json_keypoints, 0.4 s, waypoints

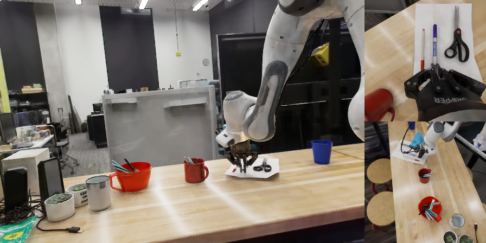R 538 -248 21, 18 -36 -91, -89 -45 0, 9. Camera -28 544 354, 76 -64 -12, -65 -76 -7
{"arm": {"points": [515.8, -204.1, 130.6, 550.6, -241.1, 21.0, 524.7, -254.1, 20.9]}}

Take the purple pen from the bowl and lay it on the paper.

{"arm": {"points": [515.2, -202.8, 151.2, 557.7, -236.3, 41.5, 515.0, -257.7, 41.9]}}
